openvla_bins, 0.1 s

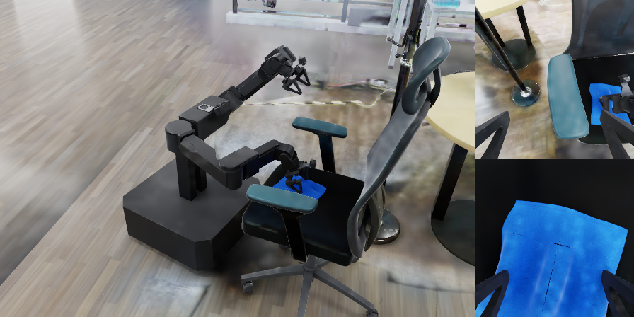R 287 115 1914, 47 81 35, -36 54 -77, 99. L 299 -320 1966, 70 71 1, -49 49 -72, 99. Base. Camera 1208, 0 -83 -56

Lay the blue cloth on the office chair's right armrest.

129 131 129 128 128 128 253 128 128 128 128 128 128 253 128 128 128
